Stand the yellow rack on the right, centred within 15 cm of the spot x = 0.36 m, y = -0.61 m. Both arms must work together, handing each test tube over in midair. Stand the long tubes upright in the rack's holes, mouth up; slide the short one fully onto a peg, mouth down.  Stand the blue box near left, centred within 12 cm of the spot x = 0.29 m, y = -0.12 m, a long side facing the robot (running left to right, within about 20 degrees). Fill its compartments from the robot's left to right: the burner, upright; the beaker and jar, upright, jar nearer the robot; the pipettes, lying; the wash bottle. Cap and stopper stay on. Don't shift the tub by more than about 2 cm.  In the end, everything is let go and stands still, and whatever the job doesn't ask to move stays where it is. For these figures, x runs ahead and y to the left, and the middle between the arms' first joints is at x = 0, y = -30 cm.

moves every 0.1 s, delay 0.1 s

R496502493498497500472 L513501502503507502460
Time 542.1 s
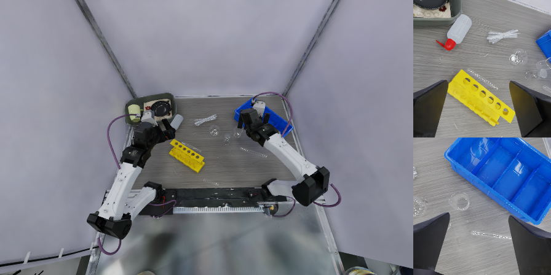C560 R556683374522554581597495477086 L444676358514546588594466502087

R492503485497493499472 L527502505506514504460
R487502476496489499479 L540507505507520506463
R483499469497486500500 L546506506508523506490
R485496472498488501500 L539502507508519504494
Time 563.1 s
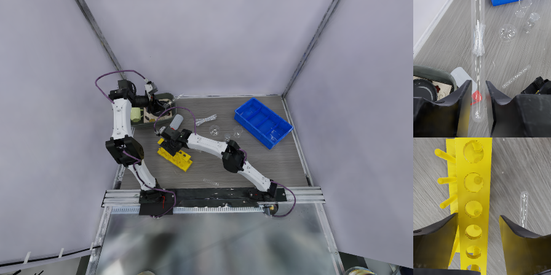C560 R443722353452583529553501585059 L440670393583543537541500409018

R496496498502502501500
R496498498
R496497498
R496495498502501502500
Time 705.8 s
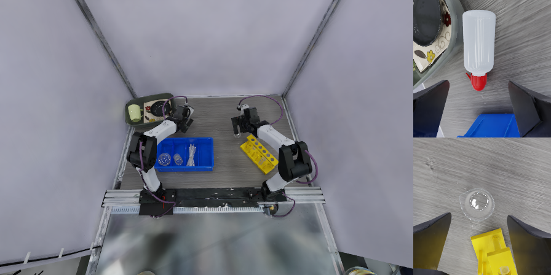C560 R547716387479574564595500532082 L447720399483572567580550467084

L487527519502502498500
L489529514500502499500
L493525511499502499500
L496518512
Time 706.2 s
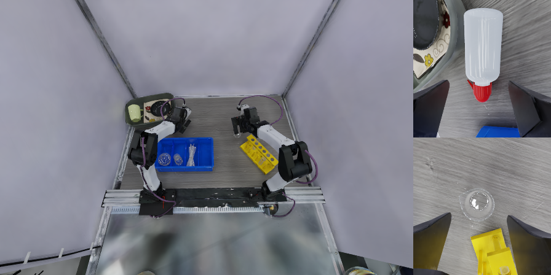C560 R547716387479574564595500532082 L442727402483572567580550467084

L497515511
L498511509
L498512507
L498512506499501499500
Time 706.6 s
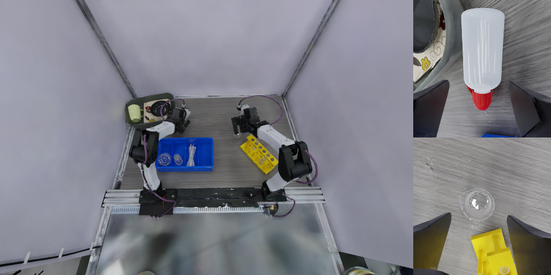C560 R547716387479574564595500532082 L441730404483572568580550466084

L497514505
L496515505
L497514505499500499500
L498511505
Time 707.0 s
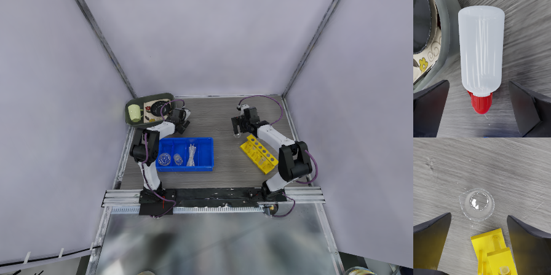C560 R547716387479574564595500532082 L440732405483572567579550466084

L499509504
L499507504
L499506504
L499506504
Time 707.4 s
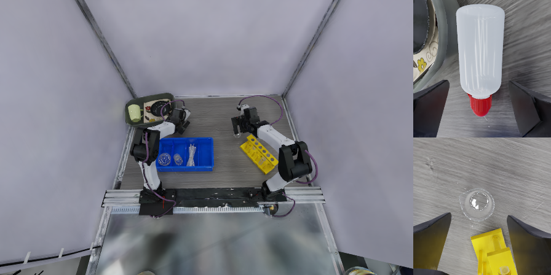C560 R547716387479574564595500532082 L440733405483572567579550466084

L499506503
L500505503
L501503502
L501501502
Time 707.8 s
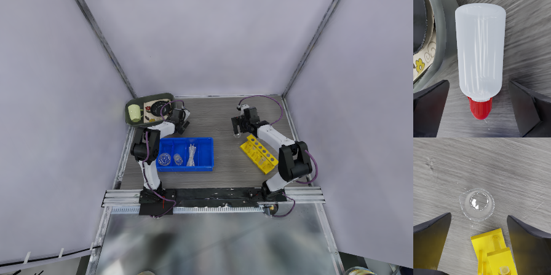C560 R547716387479574564595500532082 L439734405483573566580550466084

L501499502
hold
hold
hold
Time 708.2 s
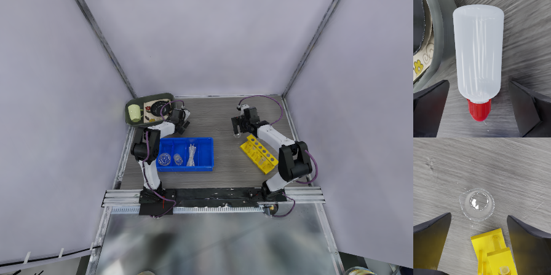C560 R547716387479574564595500532082 L439735405484573567580549465084

L500499500500500500460
L500499500500500500460
L500499500500500500460
L500499500500500500460
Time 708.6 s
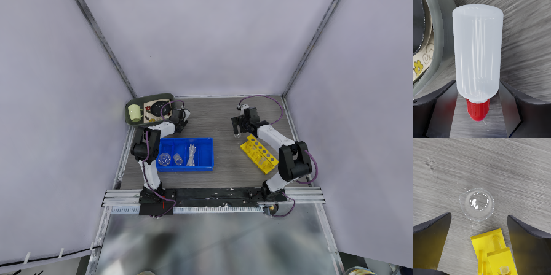C560 R547716387479574564595500532082 L439735405484573567580549465056

L500499500500500500460
L500499500500500500460
L498491491495498500490
L496483482491497501490
L503462475491494499490
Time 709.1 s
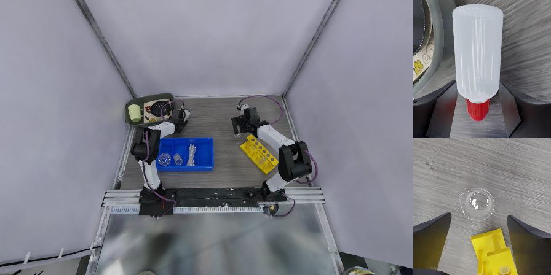C560 R547716387479574564595500532082 L439734405484573566580549465056

L510443470492492496490
L524434460494489493490
L536431455495488491490
L538444451495489490490
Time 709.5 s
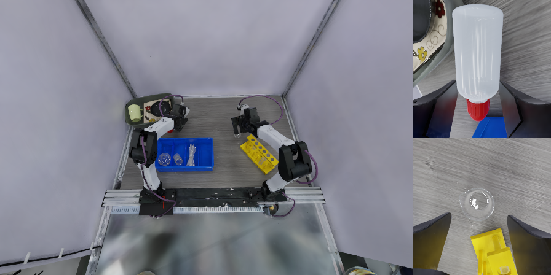C560 R547716387479574564595500532082 L443723400483579559583543465056

L532460449493489491490
L523470450492489493490
L513477462494490495490
L514472465497492494490
